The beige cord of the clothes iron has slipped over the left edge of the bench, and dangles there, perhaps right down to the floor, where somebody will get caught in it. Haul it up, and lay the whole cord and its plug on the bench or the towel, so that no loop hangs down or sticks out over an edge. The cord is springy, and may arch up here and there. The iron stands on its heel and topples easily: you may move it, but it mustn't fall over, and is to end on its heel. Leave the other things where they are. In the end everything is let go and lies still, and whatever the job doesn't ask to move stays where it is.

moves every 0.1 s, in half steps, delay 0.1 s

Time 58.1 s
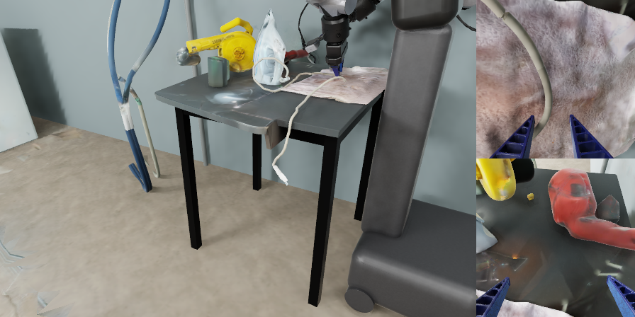C529 R576564598427560532542503591104e684518543 L593588562521590537542457580040e538496492

L499504496
L499504496
hold
hold
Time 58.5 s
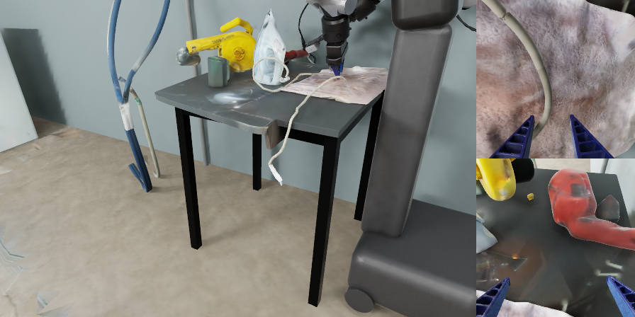C529 R576564598427560532542503591104e684518543 L593589562521591537543458580040e538496492

hold
hold
hold
hold
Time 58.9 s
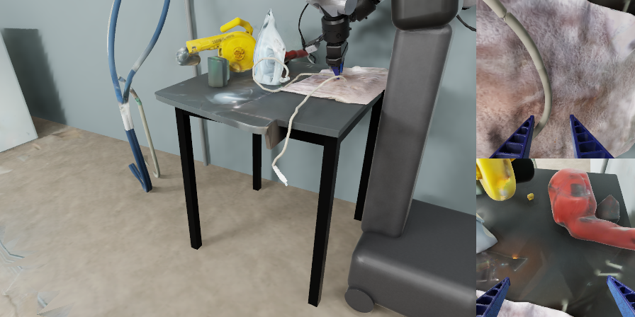C529 R576564598427560532542503591104e684518543 L593589562521591537543458580040e538496492

hold
hold
hold
hold
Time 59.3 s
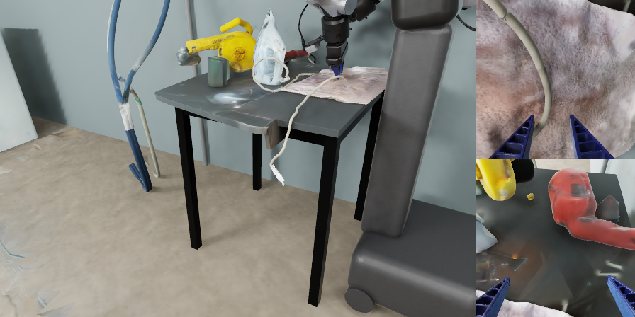C529 R576564598427560532542503591104e684518543 L593589562521591537543458580040e538496492

hold
hold
hold
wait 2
L499488496501496497500
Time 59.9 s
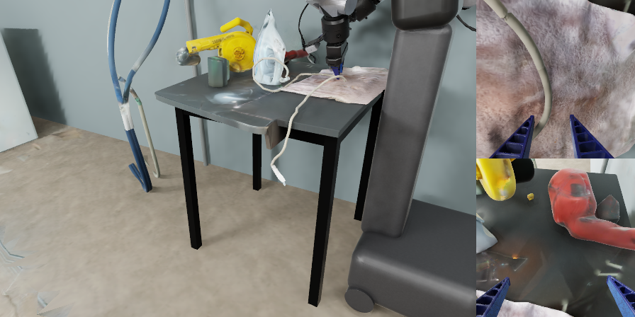C529 R576564598427560532542503591104e684518543 L593589562521591537543458580040e538496491

L495476493503492497500
L497470493505492496500
L501468493504492494500
L500472494502492495500
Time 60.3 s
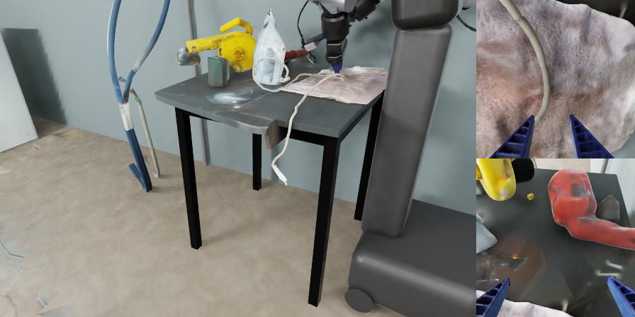C529 R576564598427560532542503591104e684518543 L592585560521590539538456582040e536495488

L500472494505492496500
L499472492505492496500
L498470490502492495500
L497468493504492494500
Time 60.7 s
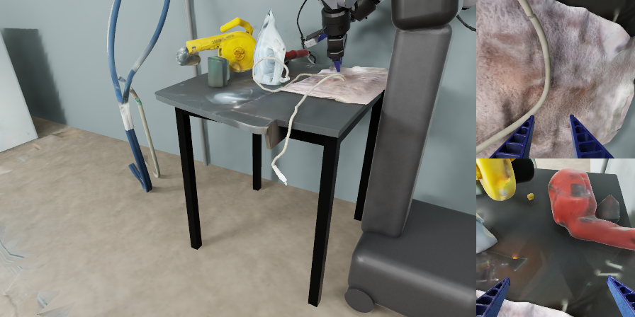C529 R576564598427560532542503591104e684518543 L591580558521588542531453583040e533494483

L497470493504492494500e491504467
L498470490504492494500
L496468491504492494500
L498478494503494497500
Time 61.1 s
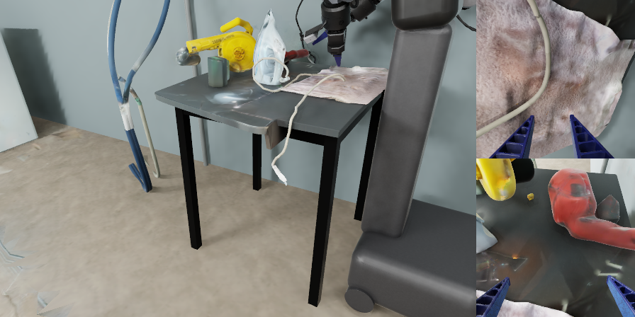C529 R576564598427560532542503591104e684518543 L590575556521587545524451583040e531494477

L496482491503492497500
L494480485502490495500
L491478482501490493500
L491478484501492493500
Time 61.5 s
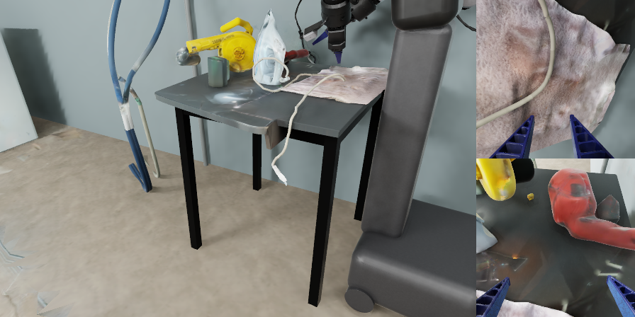C529 R576564598427560532542503591104e684518543 L588571553521586547518449584040e530494472

L491478482502490495500
L491478482502490495500
L494482485502492495500
L492486486500492496500
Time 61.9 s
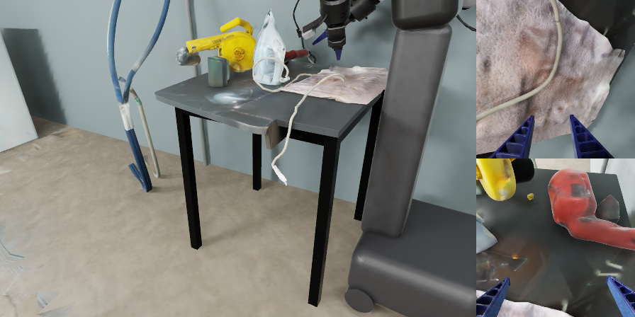C529 R576564598427560532542503591104e684518543 L586568549521585549510448585040e528492465

L490488480500492494500
L487488477500492494500e501500459
L487490479500490494500e502500456
L489490478501490493500
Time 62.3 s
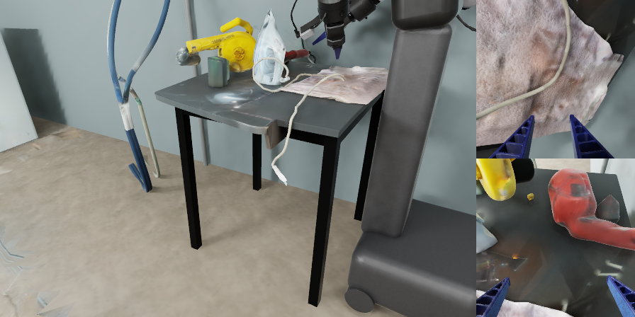C529 R576564598427560532542503591104e684518543 L583566544521584550503449586040e527491458

L487488479502490495500
L487488477500490496500
L493490488500494496500
L493492488500496496500
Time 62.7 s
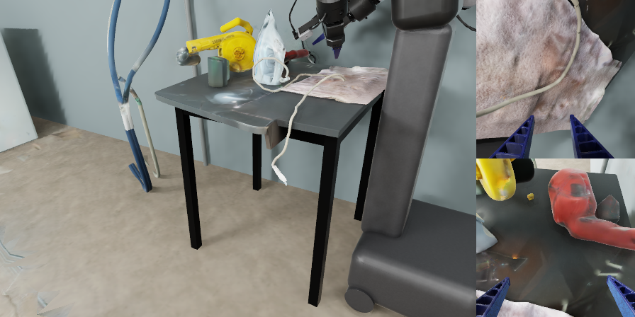C529 R576564598427560532542503591104e684518543 L580565539520583551495449586040e527490450

L489492483500494496500
L485492478500492496500
L487490479500490494500
L487490479500490494500
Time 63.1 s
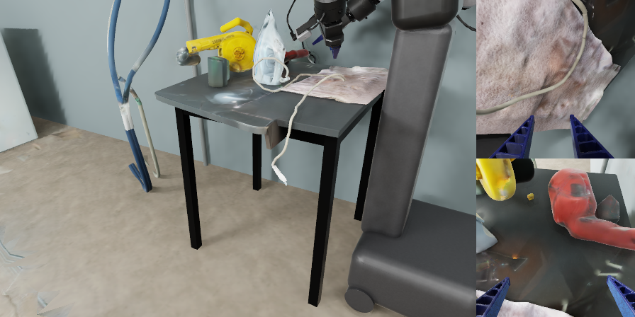C529 R576564598427560532542503591104e684518543 L578564535520583552489449586040e527487445

L487490479500490494500
L487492477500490494500
L491492484500494496500e507492469
L491494484500494496500
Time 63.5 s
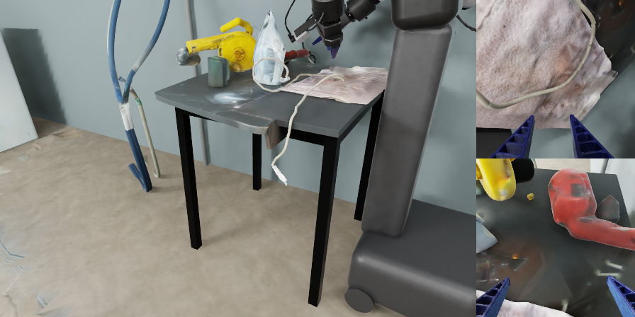C529 R576564598427560532542503591104e684518543 L575563530520583552482451585040e528484438

L488494481502492495500
L487494477500492496500
L487494477500492494500
L487492479500490494500
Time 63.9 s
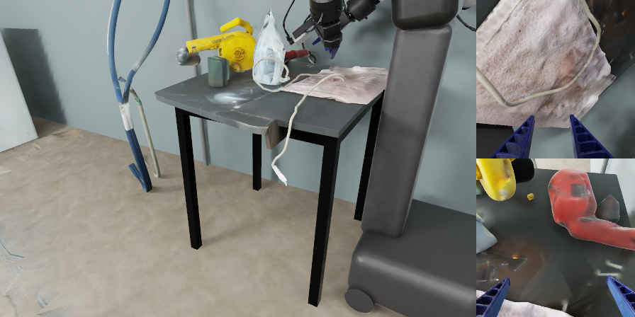C529 R576564598427560532542503591104e684518543 L572562526520582553475452584040e530481432

L484494476500490496500
L487494477500492496500
L490496485500494496500
L492496486500494496500
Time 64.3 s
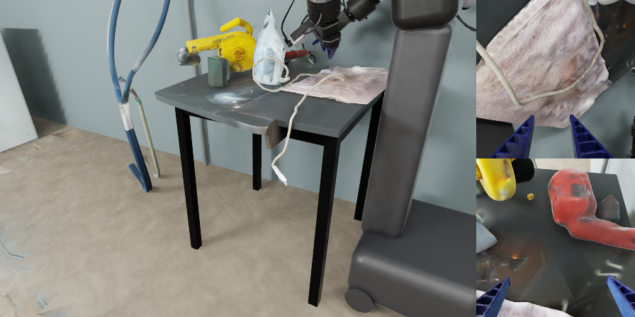C529 R576564598427560532542503591104e684518543 L569561521520582554468453582040e531476426

L489500478499492496500
L488500475499490496500
L489498477498490494500
L487498477499490496500
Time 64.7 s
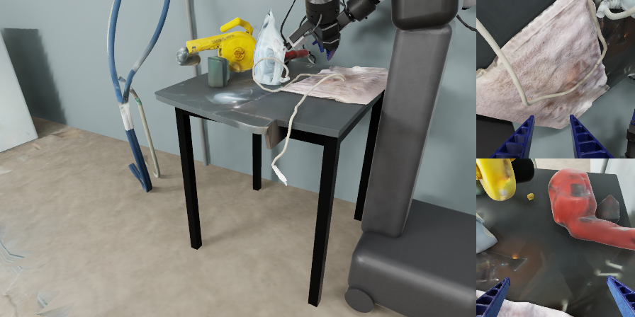C529 R576564598427560532542503591104e684518543 L567561517519582555462455581040e533472423

L487500477499492496500
L487500477498492494500
L490500485499494498500
L490502485499494498500e509492486
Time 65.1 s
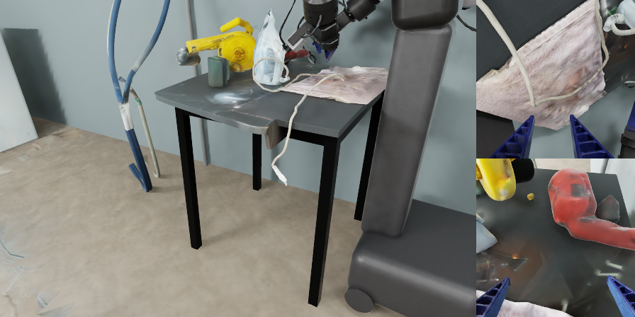C529 R576564598427560532542503591104e684518543 L564561512518582555455457579040e534468419

L491502482499492496500
L485504478497490497500
L484502476495490498500
L484502476495490498500
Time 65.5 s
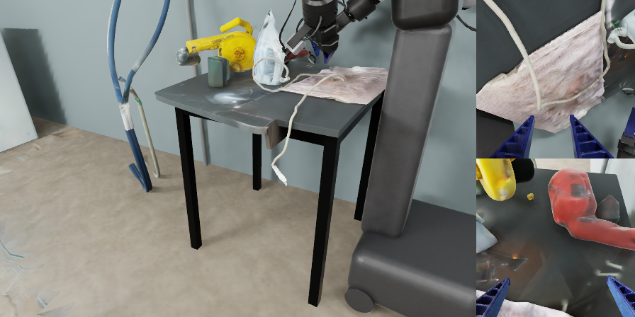C529 R576564598427560532542503591104e684518543 L562562507517583554450460577040e536465417

L487502477497490497500
L487504479497490497500
L486506475497490497500
L486506475497490497500
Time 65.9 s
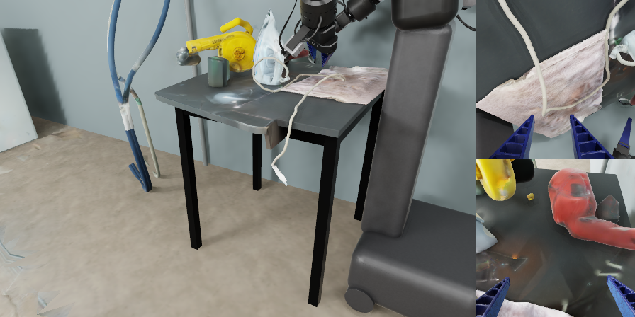C529 R576564598427560532542503591104e684518543 L559563503514584553444463574040e537462415

L487508473496490495500
L488508475496490495500
L486510475495490498500
L487508477495490498500
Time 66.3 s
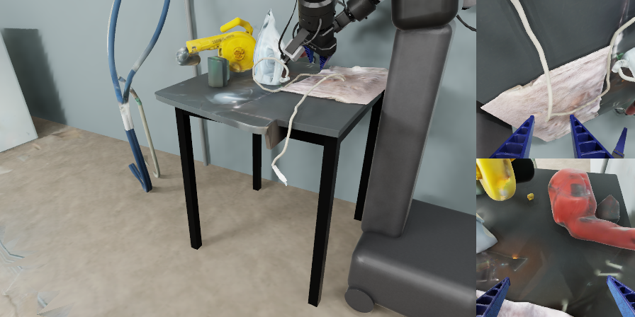C529 R576564598427560532542503591104e684518543 L556565497513585551438467571040e539459413

L486508475497490497500
L492504486499494498500
L491506484497494499500
L488506481497492497500
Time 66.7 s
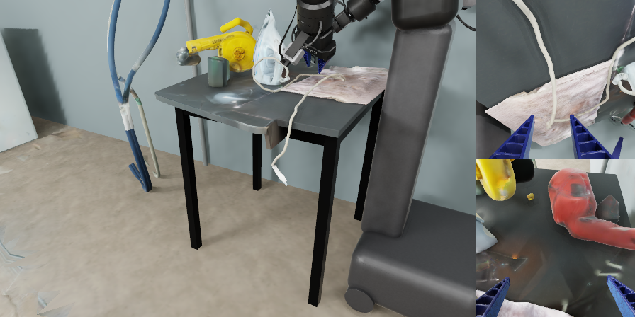C529 R576564598427560532542503591104e684518543 L554566493511586550433469568040e540457412

L486508475495490498500
L486508475497492497500
L487508477497492497500
L483508474495490498500
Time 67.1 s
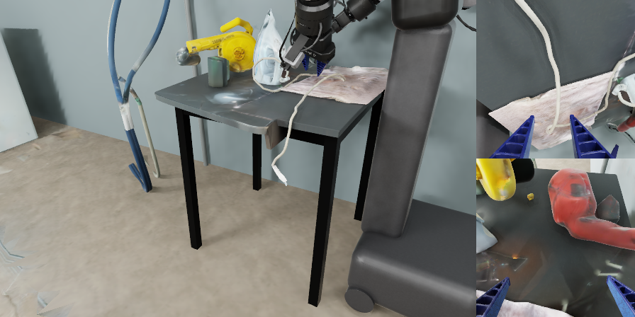C529 R576564598427560532542503591104e684518543 L552567488510587548429473565040e540455412

L486508475497490497500
L491506484497494499500
L490504487497494499500
L489504483497492497500
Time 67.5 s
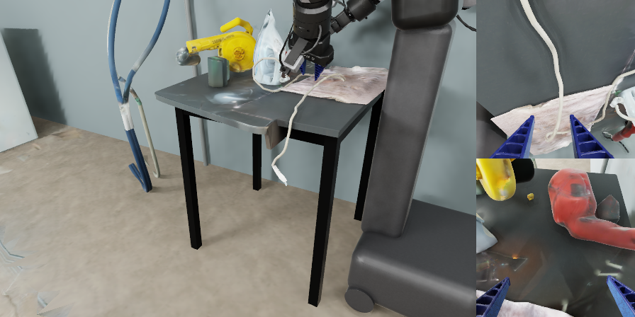C529 R576564598427560532542503591104e684518543 L550569484509588546424476561040e541453411

L484508476497490497500
L484508476497490497500
L484508476495490498500
L484508476496492500500
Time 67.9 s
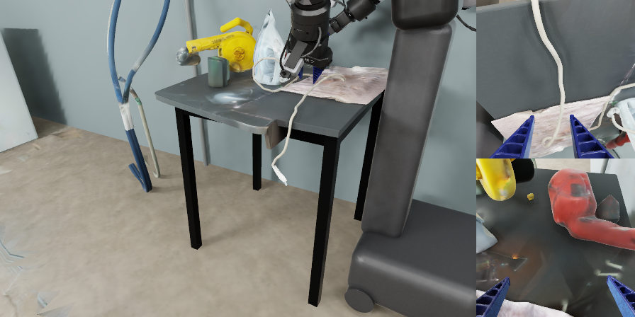C529 R576564598427560532542503591104e684518543 L547570479508589544420479556040e541452411

L486508475497492497500
L491506484497494499500
L488504487497494499500
L490504485499492496500
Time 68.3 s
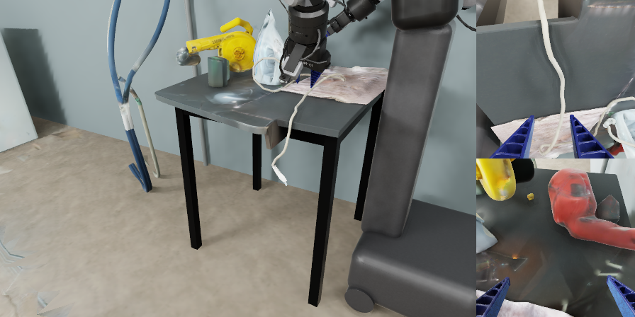C529 R576564598427560532542503591104e684518543 L545572475507590542417482552040e542451411

L487506479497492497500
L487506479497492499500
L491506482497494499500
L491506484497494499500
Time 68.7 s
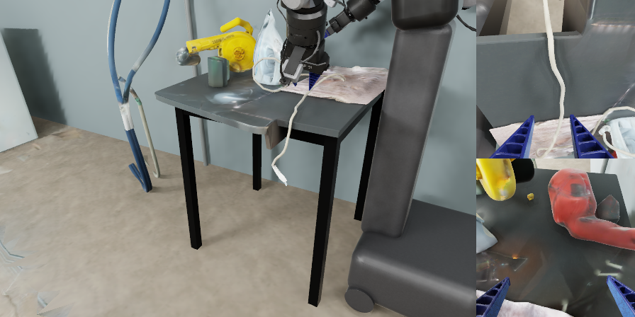C529 R576564598427560532542503591104e684518543 L543573471506591541414485548040e542451410

L491504488497496499500
L490504491497496499500
L490502491499496498500
L493502492500496500500
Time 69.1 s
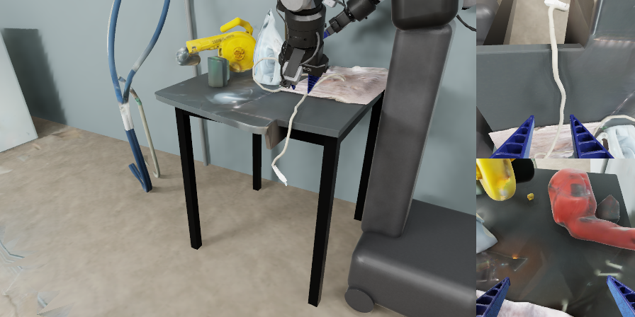C529 R576564598427560532542503591104e684518543 L541574468506592539412487545040e542451410

L493502492
L495502493500498500500
L493502494499496498500
L493502494
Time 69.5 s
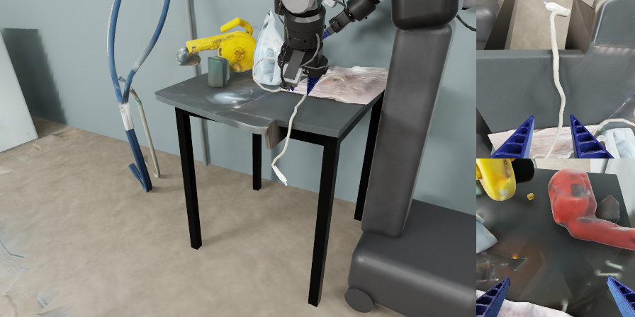C529 R576564598427560532542503591104e684518543 L541575466506592539411487543040e543451410

L493502494498498501500
L493502494497496499500
L494502496
L493502494500498500500
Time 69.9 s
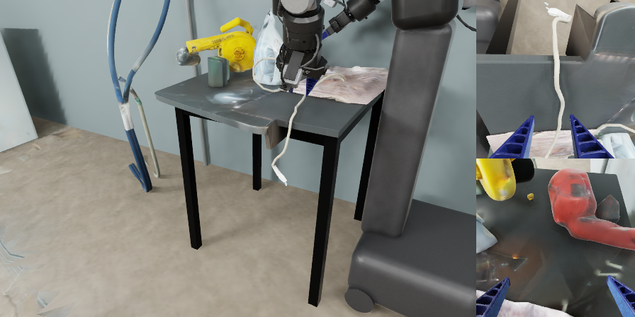C529 R576564598427560532542503591104e684518543 L540575465506592538410489541040e543451410

L493502494500496500500
L493502494
L494500496500498500500
hold
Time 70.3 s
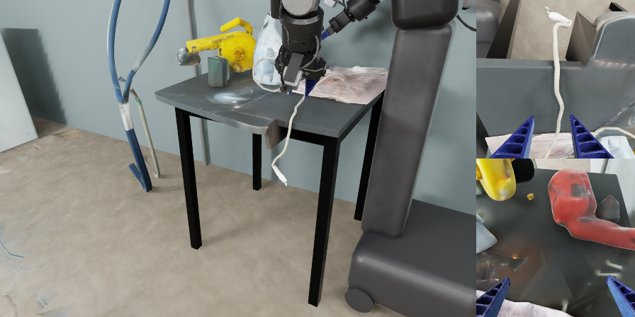C529 R576564598427560532542503591104e684518543 L539576463505592538409489539040e543451410

hold
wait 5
L500512504
L499522509
L501528513
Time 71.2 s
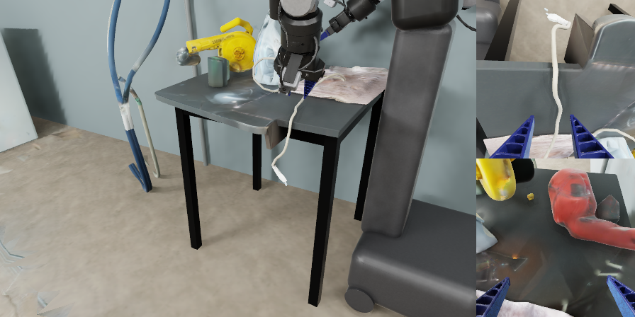C529 R576564598427560532542503591104e684518543 L538577464505593538409489539040e543452410

L499518509
L501516508
L501520508
L502522510
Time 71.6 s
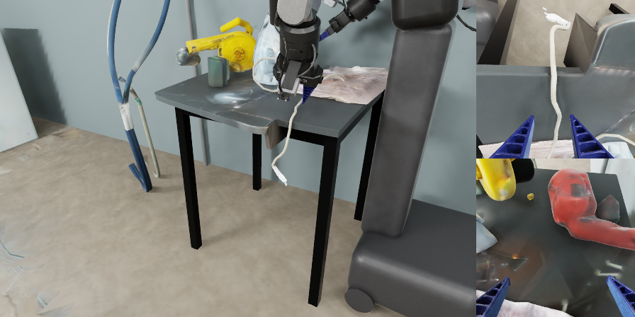C529 R576564598427560532542503591104e684518543 L538581465505592538409489539040e541456411

L499522509
L500514506
L501512504
L502514506
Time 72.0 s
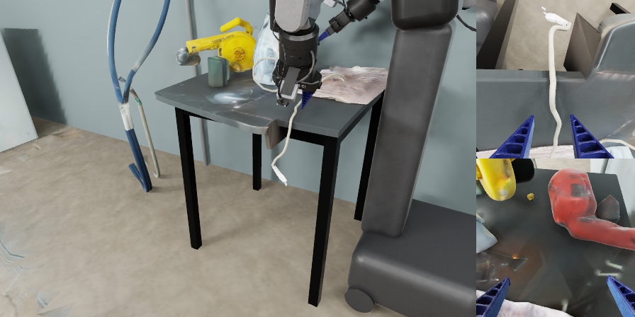C529 R576564598427560532542503591104e684518543 L538585467505592538409489539040e540459412

L503514507
L500514506
L500512506
L502512506
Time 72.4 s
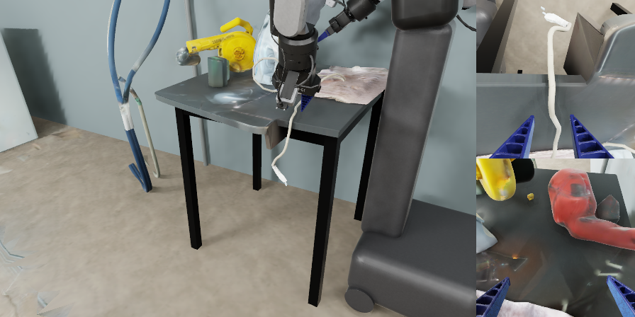C529 R576564598427560532542503591104e684518543 L537587468505592538409489539040e539462413

L501510504
L501508504
L501508504
L502508506
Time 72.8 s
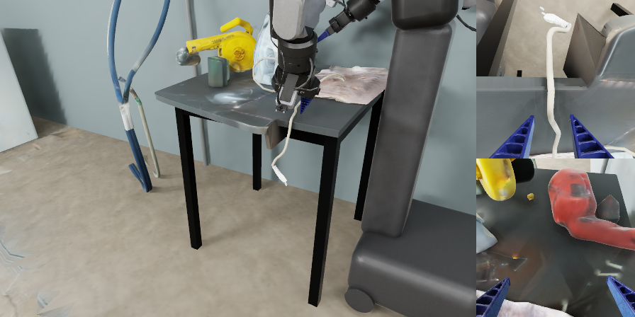C529 R576564598427560532542503591104e684518543 L537589468505592538409489539040e538463414

L501510504
L501510504
L501510504
L504510505
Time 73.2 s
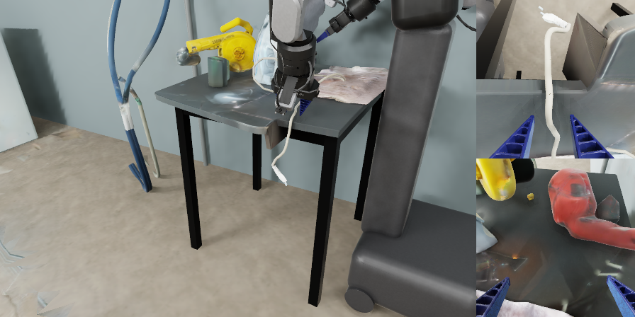C529 R576564598427560532542503591104e684518543 L537590469505592538409489539040e537465415

L504510505
L502510506
L501508504
L501504502498502501460
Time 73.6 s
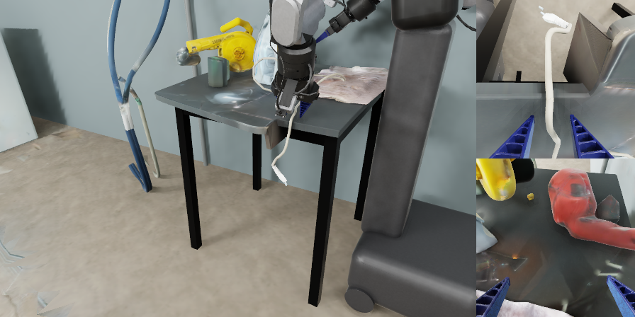C529 R576564598427560532542503591104e684518543 L537592470505592538408489539040e537466416

L503502501498502501460
L503500503500500500475e505504496
L505500502499500498494e507506491
L505500502499500498494
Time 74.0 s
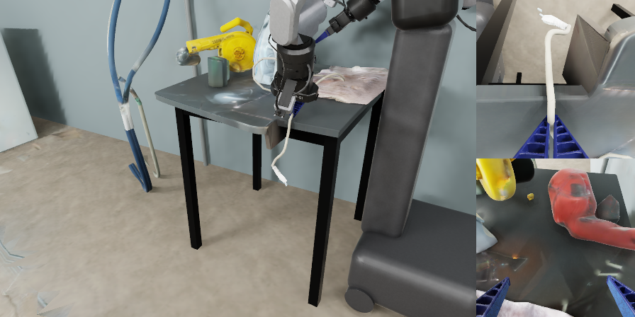C529 R576564598427560532542503591104e684518543 L537593470505593537409489540007e536467416

L503500501500500500494
hold
hold
hold
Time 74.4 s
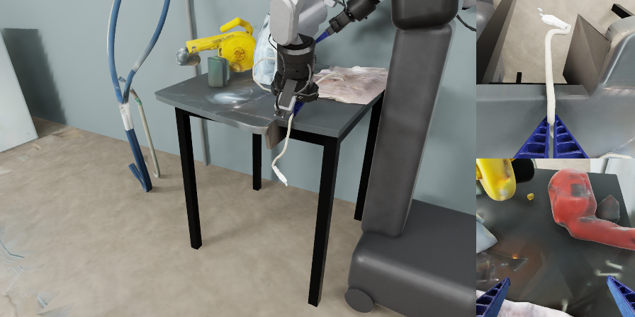C529 R576564598427560532542503591104e684518543 L537593470505593537409489539007e537467416

hold
hold
L502490506501508502494
L501482508500518504494
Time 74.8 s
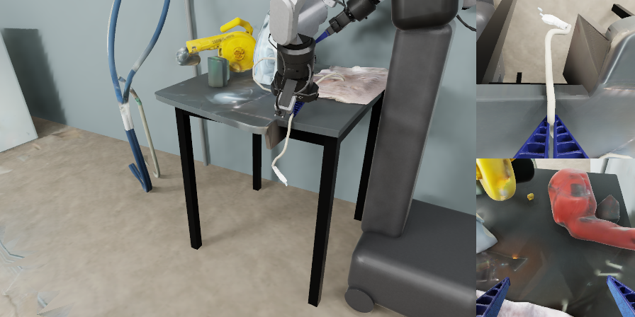C529 R576564598427560532542503591104e684518543 L537592470505593537409489540007e537466416

L495474515499524507494
L490470517499524509494
L487472516502522510494
L488474513500524511494
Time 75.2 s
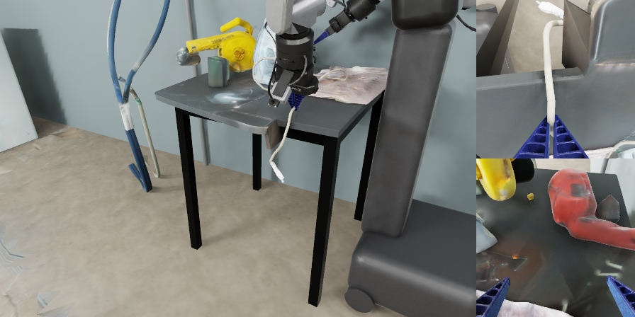C529 R576564598427560532542503591104e684518543 L538588472508594534417487555007e536463416

L486472514499524509494
L487472516499522509494
L486472512499522509494
L488472513499524509494
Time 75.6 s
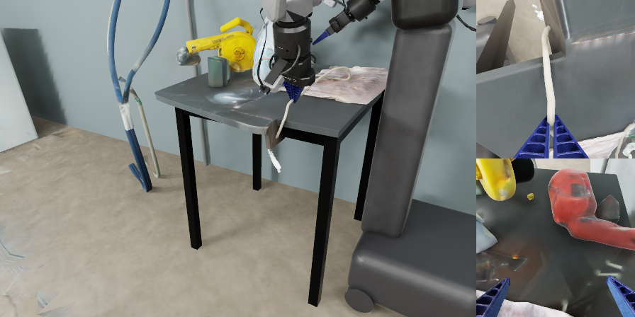C529 R576564598427560532542503591104e684518543 L538583474509594532429483568007e536460416

L484474515500522511494
L484474515500524511494
L484472515499524509494
L483472517499522509494
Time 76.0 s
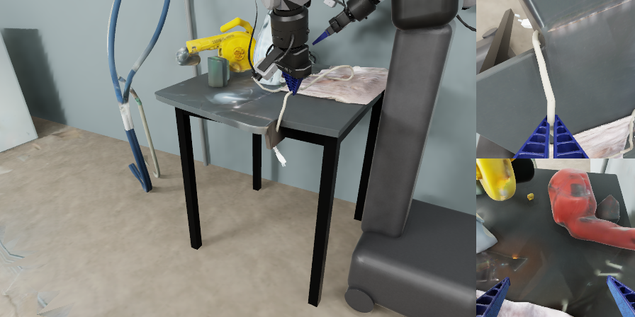C529 R576564598427560532542503591104e684518543 L537578476509595530443481580007e535457417

L484474519500522511494
L483474522500522511494
L483474522500522511494
L483482516501514508494
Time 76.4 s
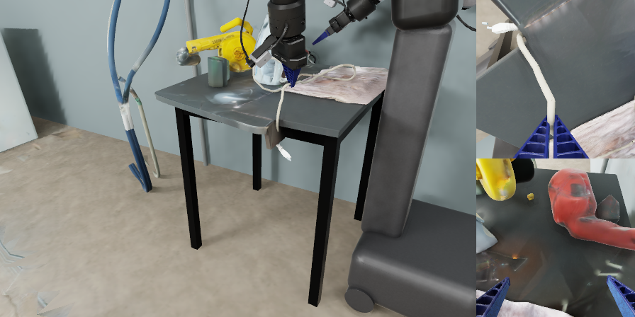C529 R576564598427560532542503591104e684518543 L536573480509596527458479588007e535455418

L483484516500506506494
L482480520
L481476527502504506494
L481478527502504506494
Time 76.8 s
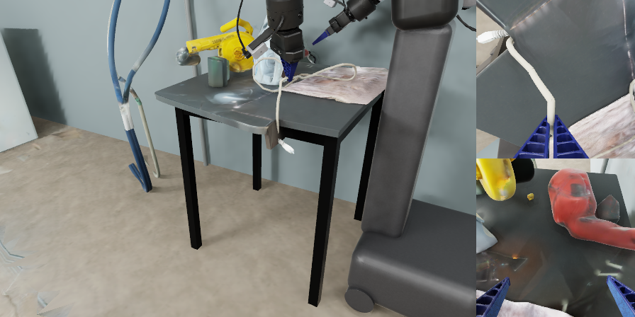C529 R576564598427560532542503591104e684518543 L535570483508596526463479590007e534455419

L481478527500502506494
L481476527500502506494
L481476529502502506494
L485484521
